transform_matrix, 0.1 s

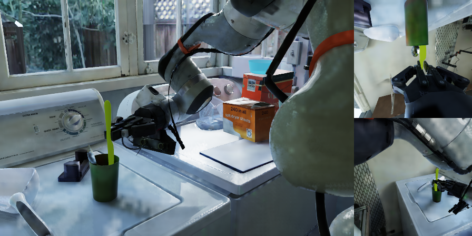R 543 -16 166, -19 98 -4, -98 -18 3, 14. Camera -45 367 403, 67 -69 -28, -71 -70 0
matrix: -0.020 -0.982 -0.185 0.543 -0.041 -0.185 0.982 -0.016 -0.999 0.027 -0.036 0.166; gripper: 0.014

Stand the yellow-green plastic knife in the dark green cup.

matrix: 0.003 -0.986 -0.167 0.551 -0.051 -0.167 0.985 -0.016 -0.999 0.006 -0.050 0.128; gripper: 0.000
